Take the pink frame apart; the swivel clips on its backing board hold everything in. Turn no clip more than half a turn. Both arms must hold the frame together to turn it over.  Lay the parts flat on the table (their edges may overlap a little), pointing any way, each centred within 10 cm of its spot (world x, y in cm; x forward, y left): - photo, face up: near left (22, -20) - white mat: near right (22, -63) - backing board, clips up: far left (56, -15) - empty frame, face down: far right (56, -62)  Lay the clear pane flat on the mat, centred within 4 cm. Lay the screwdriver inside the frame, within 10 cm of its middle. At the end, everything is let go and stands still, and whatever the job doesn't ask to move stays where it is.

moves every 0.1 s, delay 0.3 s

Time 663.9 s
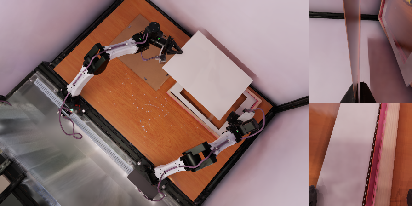C578 R622839297541577549582492444085 L536798376590511458487599500001

R498505499 L502500499
R498505499
R498505499
R498505499
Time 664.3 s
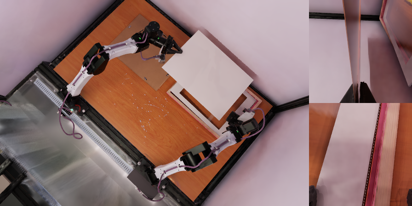C578 R622839297541577549582492444085 L536797375590511458488599500001

R498506499
R498506499 L498500500498500502500
R498505499 L495499498496499504500
R498506499 L487495495489498509500
R498505499 L479492490482498514500
R498506499 L465488485472496523500
R498506499 L457487481464495530500
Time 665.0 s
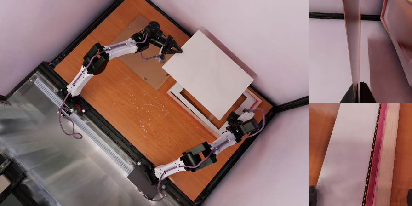C578 R622839297541577549582492444086 L536796375590510458488599500001

R498505499 L449489479456495536500
R498505499 L445491479452494540500
R498506498 L442500478448494544500
R498506499 L441507475445494546500
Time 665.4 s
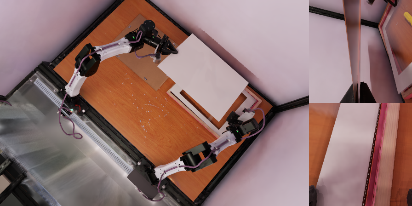C578 R622839297541577549582492444086 L527787370589515458474594479001

R498506499 L439515471443494548500
R498505499 L438520467442495549500
R498505499 L437524465441495550500
R498506499 L436526463441495550500
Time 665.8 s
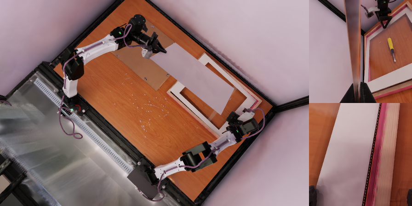C578 R622839297541577549582492444086 L510775365586525455450562440001

R498506499 L435530461441495550500
R498505499 L434532458442495549500
R498505499 L434536456442495548500
R498506499 L435536454442495548500
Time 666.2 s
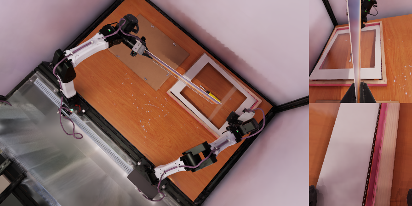C578 R622839297541577549582492444086 L496776359578534448441514420001

R498506499 L435537454442495547500
R498505499 L436535454443494546500
R498505499 L437535454444494545500
R498505499 L439532456446493544500
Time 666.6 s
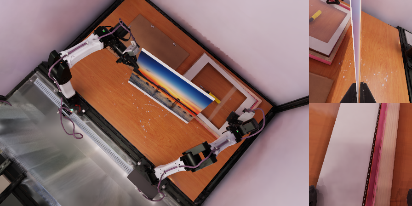C578 R622839297541577549582492444086 L479785349567538436454454424001

R498505499 L449532464454495538500
R498506499 L459535473461496533500
R498506499 L473537484471499524500
R498505499 L481541491478500520500
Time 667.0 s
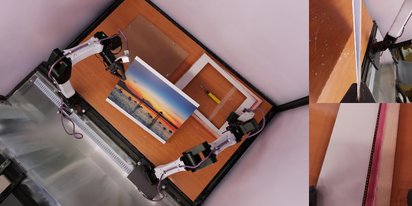C578 R622839297541577549582492444086 L461798338556532424487413453001

R498506499 L485541495484502516500
R498505499 L485541495488503514500
R498506499 L486536495490504511500
R498506499 L487530494491504510500
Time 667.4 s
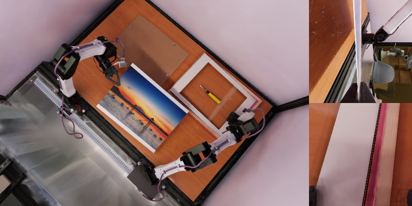C578 R622839297541577549582492444086 L454808334552526419508404474001

R498506499 L488519493492503507500
R498505499 L489512492493502506500
R498506499 L489509492494502506500
R498506499 L489509492494502506500
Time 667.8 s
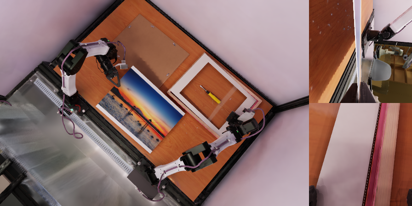C578 R622839297541577549582492444086 L453817335549526417514403478001

R498505499 L489508492494502506500
R498506499 L489508492494502506500
R498506499 L490508492494503505500
R498505499 L493505494495503504500
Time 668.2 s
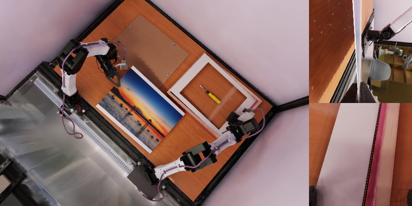C578 R622839297541577549582492444086 L452818335549526417514403478001

R498505499 L495502495497502503500
R498506499 L497498497
R498506499 L498497498
R498505499 L499497499
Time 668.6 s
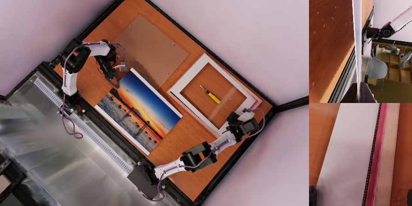C578 R622839297541577549582492444086 L450820334547524415517403483001

R498505499 L500497499
R498506498 L500497500
R498506499 L501497500
R498505499 L500497500
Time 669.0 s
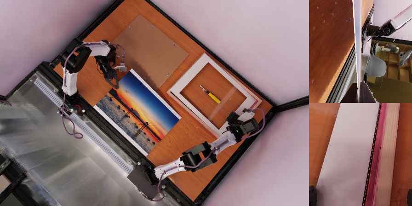C578 R622839297541577549582492444086 L450820333546524415518403483001

R498505499 L500497500
R498506498 L500497500
R498505499 L501498500
R498506499 L501498500
R498506499
R498506499
R498506499
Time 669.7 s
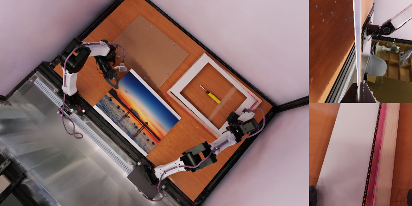C578 R622839297541577549582492444086 L449820333546524415518403483001

R498506499
R498506499
R498506499
R498505499
R498505499
R498505499 L498502504501500501508
R498506499 L494504508502500502500
R498505499 L485510515506500506500
R498505499 L476515523509500509500
R498506499 L469520527512501513500
R498505499 L466524528514503515500
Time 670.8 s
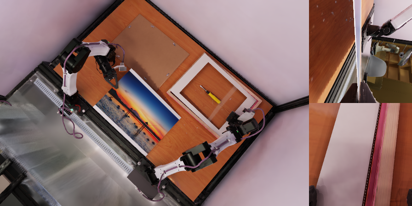C578 R622839297541577549582492444086 L449820334547524415519403483001

R498506499 L464529527515504517500
R498506499 L463531528516505519508
R498505499 L461533530516506520500
R498505499 L459535532517506522508
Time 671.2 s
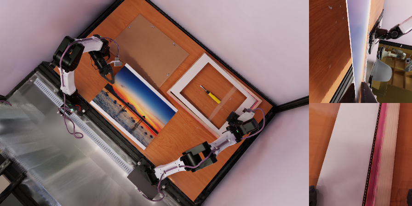C578 R622839297541577549582492444086 L442822342549533419526406477003

R498506499 L458536534518507523500
R498506498 L456537534518507524508
R498506499 L455538535519507525500
R498505499 L454539536519507526508
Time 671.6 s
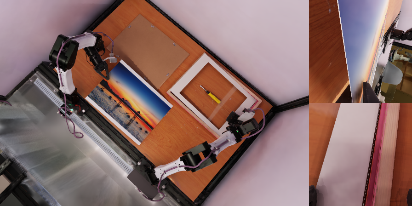C578 R622839297541577549582492444086 L435826349546546424536412469007

R498506499 L458536533517506524500
R498505499 L463533530516506523508
R498505499 L470528523513506520500
R498506498 L476524518511506517508
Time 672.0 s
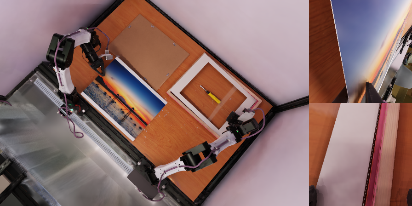C578 R622839297541577549582492444086 L426832357539560430546422459012

R498505499 L480520516509505514519
R498505499 L482518514508504513519
R498506499 L487514513506503509514
R498506499 L493509510504502505500
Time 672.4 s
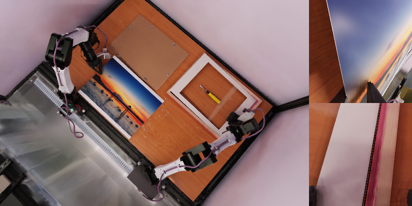C578 R622839297541577549582492444086 L421836359530567433552429453018

R498506499 L493506512505501505500
R498505499 L491504512506501506500
R498505499 L486501514508500509500
R498506498 L483497518510500512500
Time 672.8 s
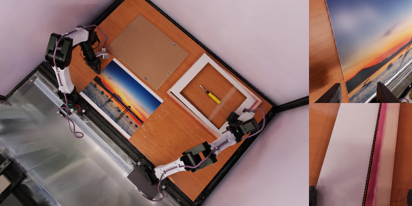C578 R622839297541577549582492444086 L418838362524573436556436448032

R498506499 L488477523510500511500
R498506499 L495457526510500509500
R498505499 L510438525511505503500
R498505499 L520429517510510499500
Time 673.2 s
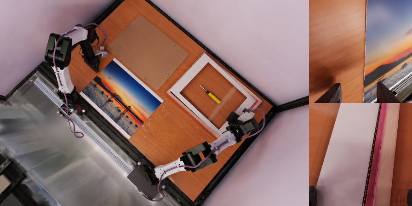C578 R622839297541577549582492444086 L414839366516579441562445443032

R498506498 L540443503512521490500
R498506499 L557462492515531482500
R498505499 L569481485518538475500
R498505499 L576490489521542469500
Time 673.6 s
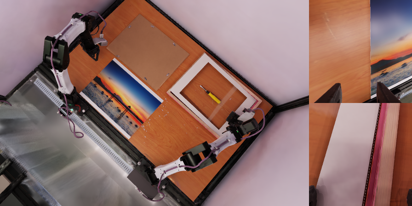C578 R622839297541577549582492444086 L417824379512589457561459432032

R498506499 L583493497524542463500
R498506499 L587495500525543461500
R498505499 L590496500526543459500
R498505499 L593495501527544458500
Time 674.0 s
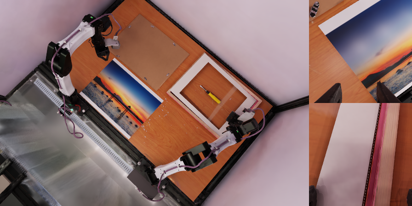C578 R622839297541577549582492444086 L436818377514594468526466410032

R498505499 L596493501529544456500
R498506498 L598490501530544455500
R498506499 L600491500532544455500
R498506499 L601492499532543455500
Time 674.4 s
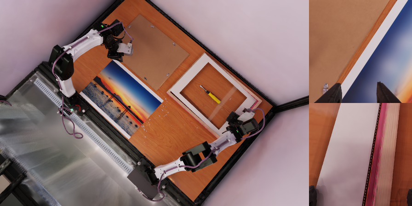C578 R622839297541577549582492444086 L458819376533592480481486403032

R498505499 L601496498533542456500
R498505499 L600496497534541456500
R498506499 L597492496536539456500
R498506499 L596486496537538455500
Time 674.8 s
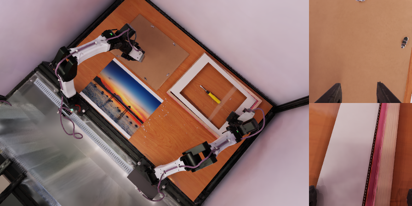C578 R622839297541577549582492444086 L484817377559580488448526418032

R498506498 L597478496539536454500
R498505499 L597471496540535453500
R498506499 L592471493540532454500
R498506499 L586474490539531455500
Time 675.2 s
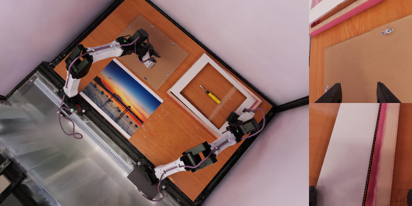C578 R622839297541577549582492444086 L509822377577562486440562450032

R498505499 L570483488534526461500
R498506499 L555491486529523468500
R498506499 L535502485521517477500
R498505499 L524507486515514484500
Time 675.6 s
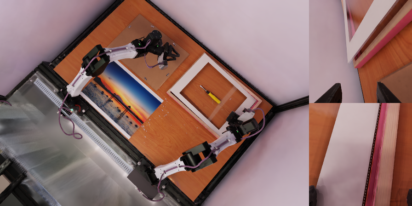C578 R622839297541577549582492444086 L536820379591538480460591489032

R498506499 L513514486509511490500
R498506499 L508519486506509494500
R498505499 L504519486504508496500
R498505498 L504516486503507496500
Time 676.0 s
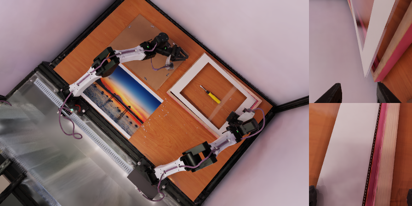C578 R622839297541577549582492444086 L546824378593527475475596508032

R498505498 L505508486503507495500
R498505499 L505500487503507494500
R498506499 L505495487504507493500
R498506499 L506493487504507493500
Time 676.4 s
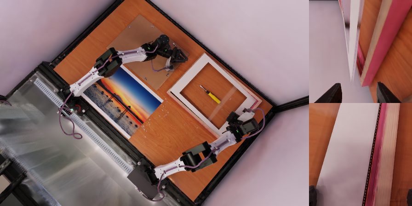C578 R622839297541577549582492444086 L546832378592529474473596509032

R498506499 L506493487504506493500
R498506498 L506493487504506493500
R498506498 L505495488503506494500
R498506499 L503497492502504496500
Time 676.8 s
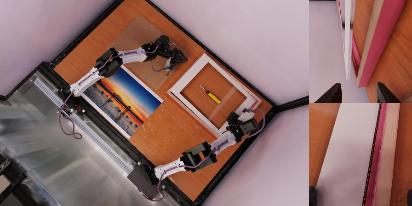C578 R622839297541577549582492444086 L547833378592529473473596509032

R498506499 L501499497501502497500
R498505498
R498506498 L499500502
R498506499 L498503503
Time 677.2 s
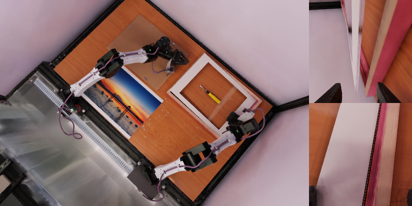C578 R622839297541577549582492444086 L548831374592525469478597513032

R498506499 L498504502
R498506499 L498504502
R498505499 L498504502
R498505499 L498504502
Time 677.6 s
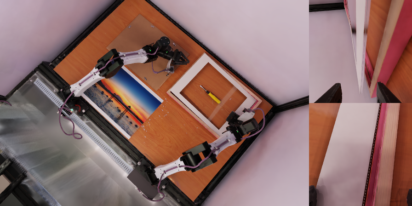C578 R622839297541577549582492444086 L548830374592523469481597514032

R498506499 L498504501
R498506499 L499504501
R498505499 L499502500
R498506499
R498506498
R498506499
R498505499 L501498502
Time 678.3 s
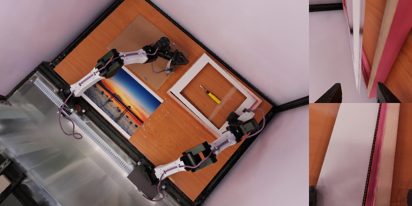C578 R622839297541577549582492444086 L548831374592524468480597514032

R498505499 L501498501
R498506498 L502498495500501500500
R498506499 L504498489
R498506499 L506498479500503500500
R498506498 L509498470500505500500
R498505499 L511498462500507500500
R498505499 L512497459500507500500
R498506499 L510497465500506500500
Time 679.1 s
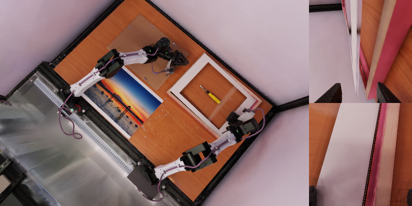C578 R622839297541577549582492444086 L548832372592524468479597514032

R498506498 L508497472500505500500
R498506499 L505497484
R498506499 L503497492
R498506498 L502497497
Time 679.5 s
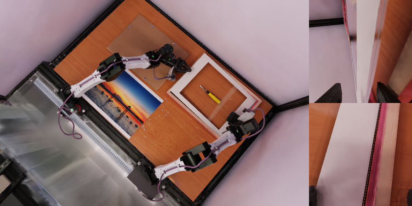C578 R622839297541577549582492444086 L551832361589524462480597515032

R498506498 L502497498
R498506499 L502497498500501500468
R498506499 L502497498500501500468
R499500499499501500500 L502496498500501499483
